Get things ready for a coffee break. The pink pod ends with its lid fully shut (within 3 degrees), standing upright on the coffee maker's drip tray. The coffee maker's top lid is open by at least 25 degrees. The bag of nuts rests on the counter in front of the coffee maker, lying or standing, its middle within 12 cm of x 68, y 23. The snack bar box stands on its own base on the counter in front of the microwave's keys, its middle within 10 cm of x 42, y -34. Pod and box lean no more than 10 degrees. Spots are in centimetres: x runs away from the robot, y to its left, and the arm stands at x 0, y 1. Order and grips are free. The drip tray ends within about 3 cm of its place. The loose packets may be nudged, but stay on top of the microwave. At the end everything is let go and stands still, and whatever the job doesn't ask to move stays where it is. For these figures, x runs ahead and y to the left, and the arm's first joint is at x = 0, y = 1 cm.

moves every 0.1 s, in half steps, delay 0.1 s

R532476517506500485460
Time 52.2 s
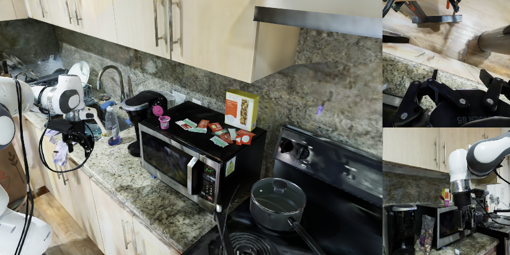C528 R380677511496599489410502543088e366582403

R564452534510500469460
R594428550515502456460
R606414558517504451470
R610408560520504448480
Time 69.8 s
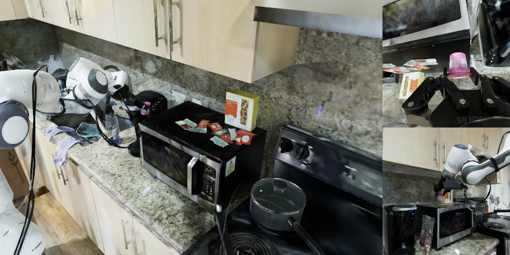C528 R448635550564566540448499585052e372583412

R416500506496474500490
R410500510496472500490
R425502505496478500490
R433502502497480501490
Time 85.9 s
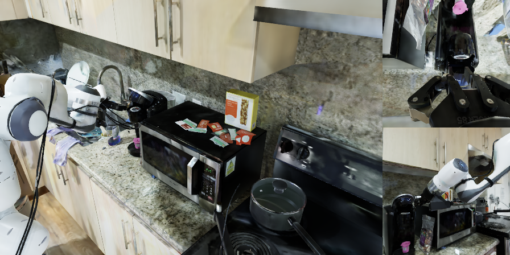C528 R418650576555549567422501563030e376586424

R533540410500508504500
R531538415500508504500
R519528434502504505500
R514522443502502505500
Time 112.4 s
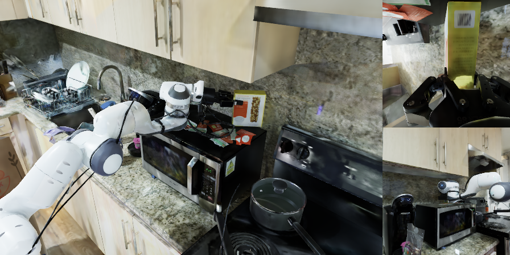C528 R555627547599514499501500600047e420631454

R486438486
R483432483
R487444484
R492456488
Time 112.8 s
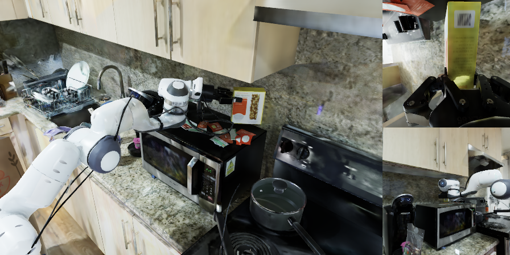C528 R554623546599514499501500600047e419627453

R495468492
R498474495
R500474496
R500472496
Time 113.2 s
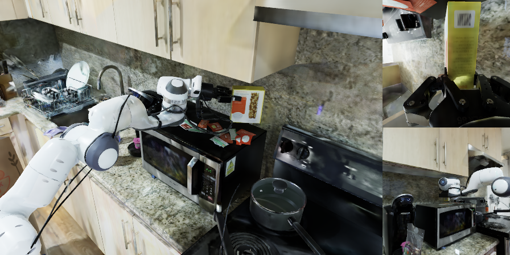C528 R553622545599515499501500600047e418625452

R500472496
R501478496
R503488499
R502496501
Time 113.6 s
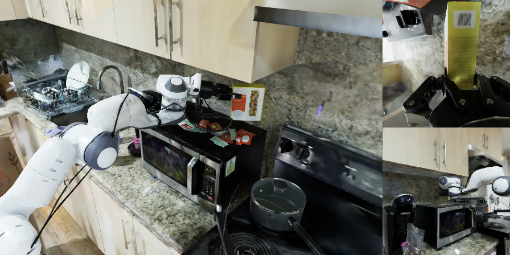C528 R553618544599514499501500600047e417624451

hold
R504502501
R504502501
R503502503
R503502503
R503502503
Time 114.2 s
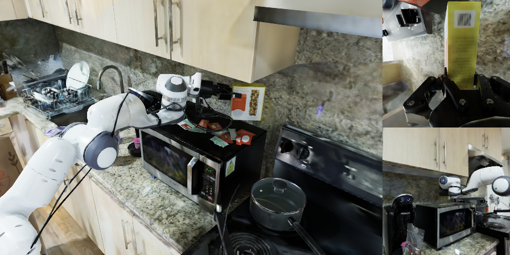C528 R553618544599514499501500600047e417624451

R501502503
hold
hold
hold
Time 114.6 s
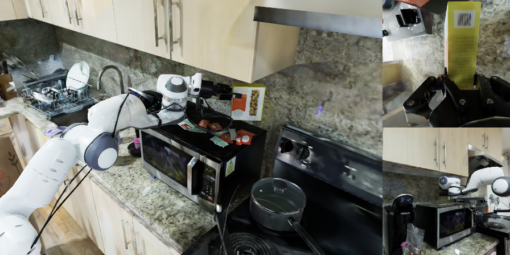C528 R553618544599514499501500600047e417624451

hold
R479500477500504500490
R459500456500506500490
R440500434500508500490
R441496436502508501490
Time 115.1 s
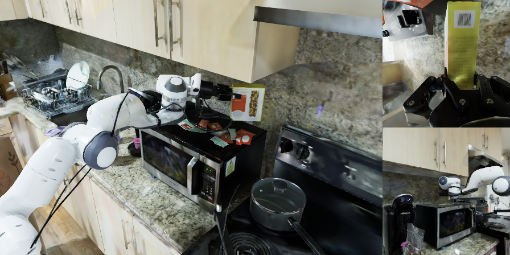C528 R552619543599514498502500600047e416622451

R430496421502508501490
R423500412502508501490
R415504403500508500490
R427506416500506500490
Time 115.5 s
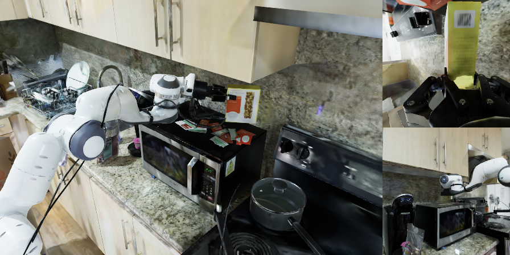C528 R545617536599514494506500600047e410611446

R422508414500506500490
R417508410501506498490
R411508403501508498490
R422508420
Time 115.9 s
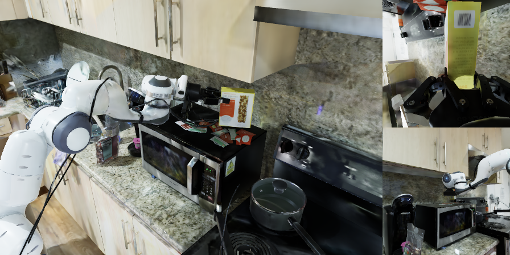C528 R538617527598515489511501599047e402601439

R420506418503504499490
R417506414503504497490
R412506406501506496490
R425504422
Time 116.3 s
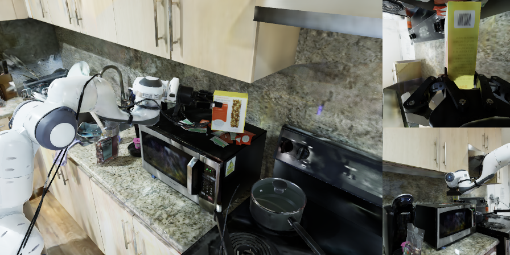C528 R530617518598516485515501599047e396594432

R422504420501504496490
R419504417501504496490
R413504410501506496490
R424504425
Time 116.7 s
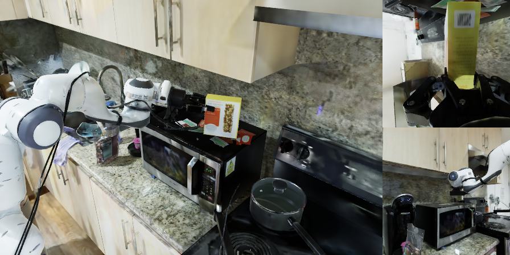C528 R522617509597516481519501598047e389589425

R420502424502504494490
R417504421502504494490
R412504412502504494490
R425504428
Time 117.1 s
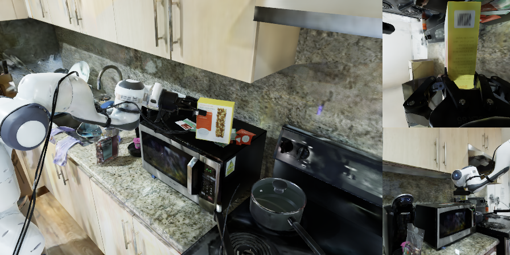C528 R514617499596516477523501597047e383585418

R419504426501502496490
R416504422502504494490
R409504415502506494490
R422506429503504497490
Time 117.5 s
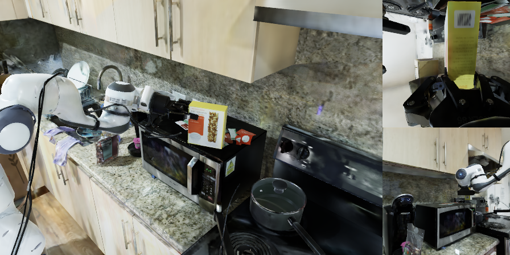C528 R506617491595515474526502597047e377583411

R419508426503504497490
R417508421503504497490
R411510414503506497490
R422510429
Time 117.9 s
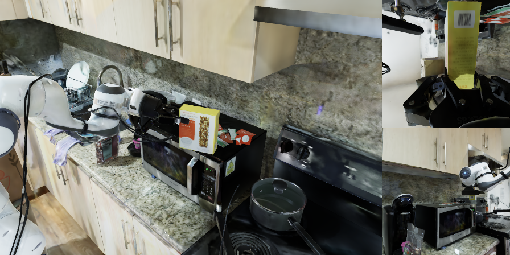C528 R498616482594515471529502596047e371582403

R422524429503504497490
R423538427503504497490
R419552421503504497490
R432542437504502495490
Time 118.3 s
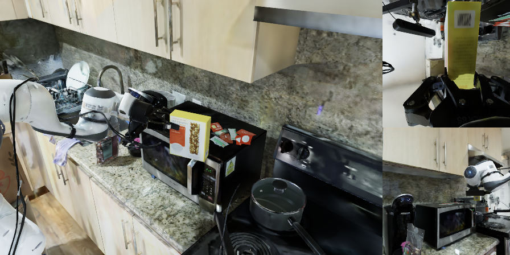C528 R491619473593516468532502595047e366582396

R444556450504502495490
R455572461504500495490
R461592468504500495490
R467576474502500494490
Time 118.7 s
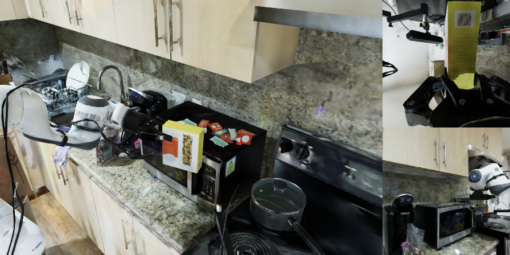C528 R485627468593516466534502594047e363582392

R473578481502500494490
R479580488501498492490
R484590492501498492490
R488572493501498492490
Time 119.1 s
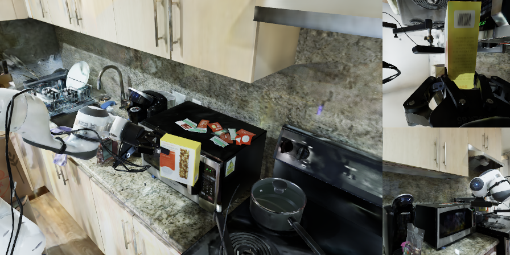C528 R483639466592518465535502594047e364582394

R490576494501498492490
R490578494500496489490
R490588494500496489490
R490570494500496489490
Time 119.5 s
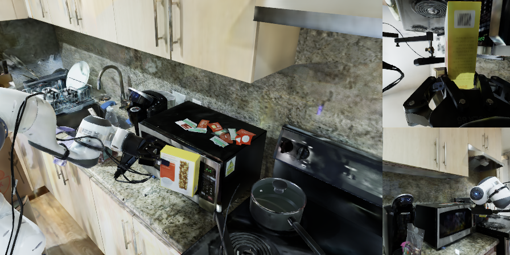C528 R483651466592518465535502594047e367582398

R490574494501496492490
R491576496501496492490
R490588494502496490490
R490570494502496490490
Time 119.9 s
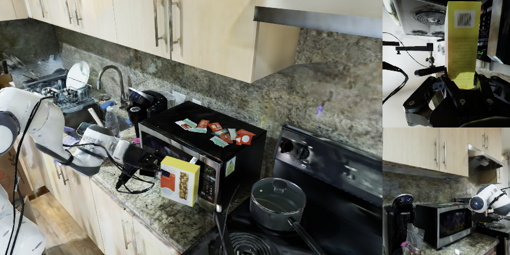C528 R483662466592518465535502593047e371582405

R490576494501496492490
R491578495501496492490
R491588495501496492490
R491570495501496492490
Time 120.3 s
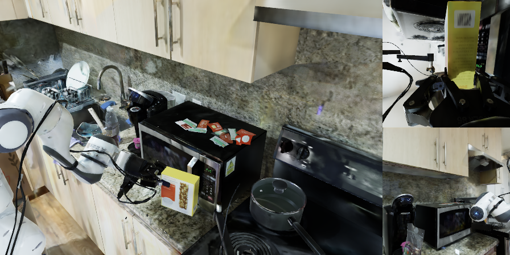C528 R482674466592518464536502593047e376583412

R491574495501494492490
R491570495501494492490
R493566497501494492490
R493560497501496492490
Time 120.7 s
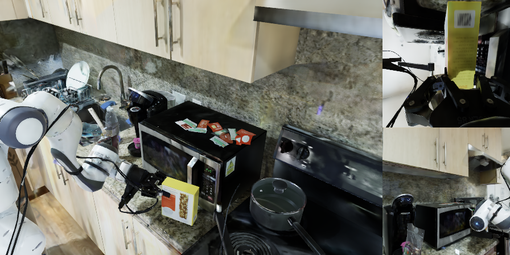C528 R482686465592517464536502593047e381585419

R494546500503496493490
R494538500503494493490
R494530500503494493490
R492524499503494493490
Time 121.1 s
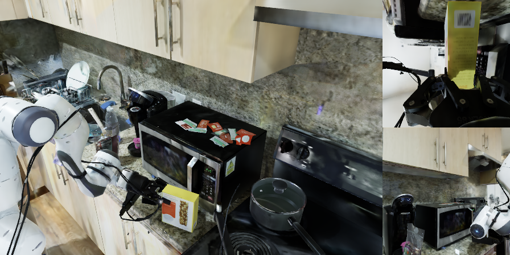C528 R482694465592517464536502593047e385588425

R492520499503494493490
R492518499503494493490
R492510499503494493490
R491510496502494494490
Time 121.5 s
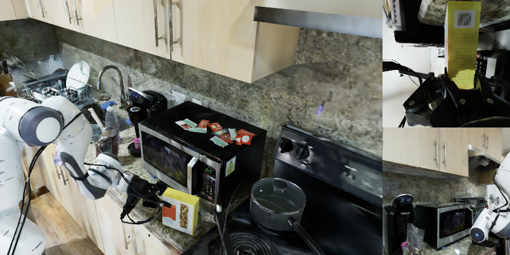C528 R482697465592516464536502593047e387589428

R491512496502494494490
R491510496504494495490
R491508496504494495490
R491506496504494495490
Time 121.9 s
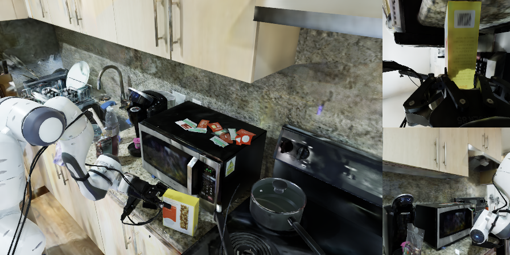C528 R483699465592516464536502593047e387590429

R489506496504494495490
R489506496504494495490
R489506496503494497490
R489506496
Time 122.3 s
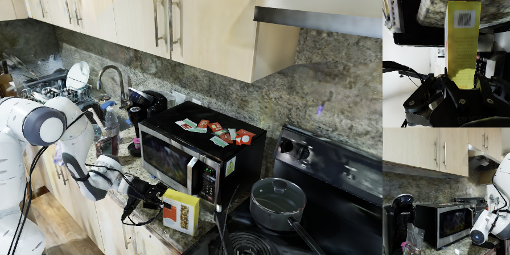C528 R483699466592515465535501594047e388590430

R490504494
R491504495
R493502495
R495500496
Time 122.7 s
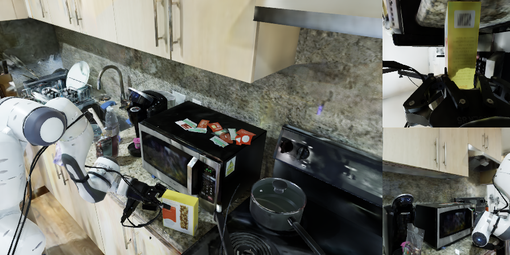C528 R482699465593514467534500594047e388590430

R497500497
hold
hold
hold
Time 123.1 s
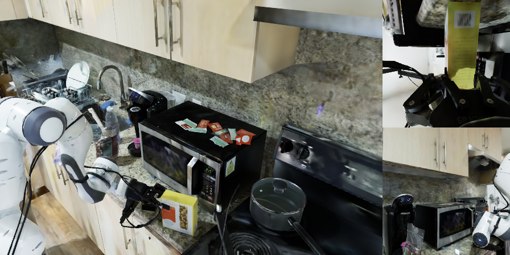C528 R481700465593514467533500594047e387590430

R501498498502502501533
R503498499500502500533
R503500499500502500533
R503500499499502502526
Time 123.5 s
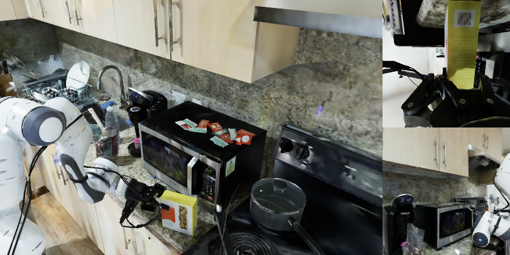C528 R481699465593514467533500594054e387590429

R501502498499502502516
R500504500499502502507
hold
hold
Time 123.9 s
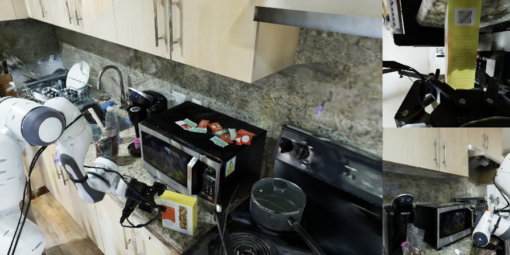C528 R481699465593514467533499594080e387590429

hold
hold
hold
hold
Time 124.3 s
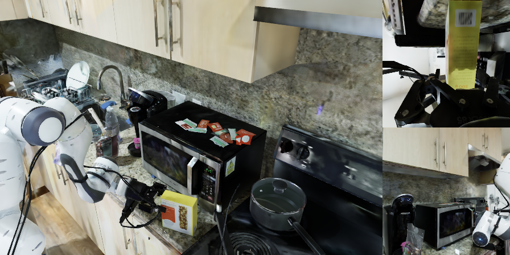C528 R481699465593514466534500594080e387590429

hold
R479498509
R457496518
R435484524
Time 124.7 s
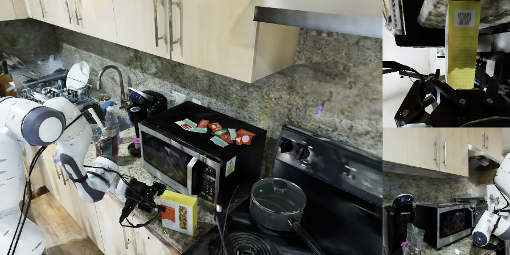C528 R480700465593515466534500594080e387589429

R427472527
R436464520498498495500
R431438516498500493500
R425418512497500492500
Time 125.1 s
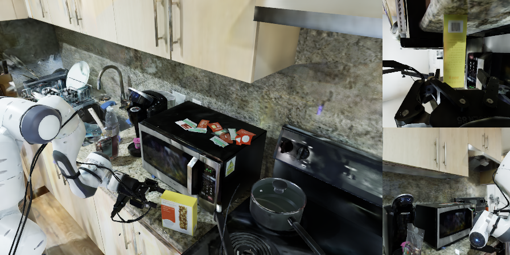C528 R471699471593518467534500594080e383589429

R440428505497500492500
R458444497498498493500
R480466486498500493500
R493478480497500492500
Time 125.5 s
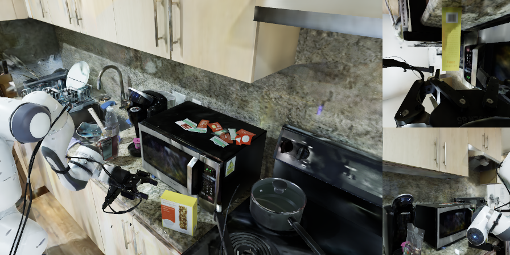C528 R463692474593517467534500594080e379586425

R495484481496500494500
R496486483496500494500
R496486488
R496488494
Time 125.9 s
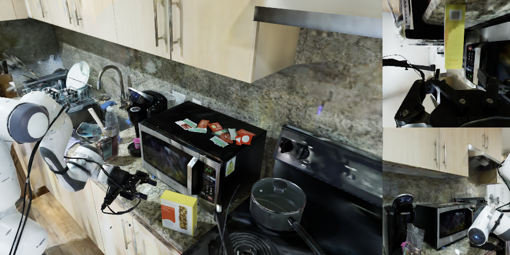C528 R463691472593516466534501594080e378586424

R498492499
R500496500
hold
hold
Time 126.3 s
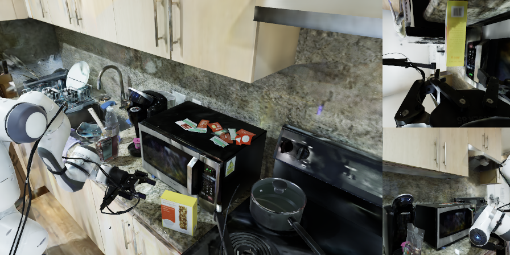C528 R462689471593514467534501594080e377586423

R504500501
R503502503
R503502503
R502502505
R502502505
R502502505
R501502503
R501502503
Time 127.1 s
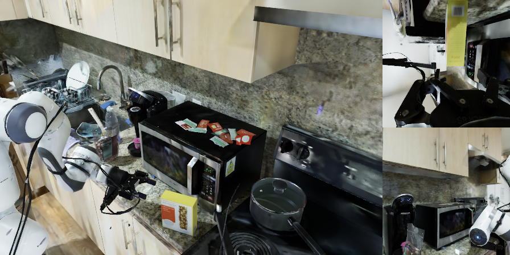C528 R462689471593514467534501594080e377586423

hold
hold
hold
hold
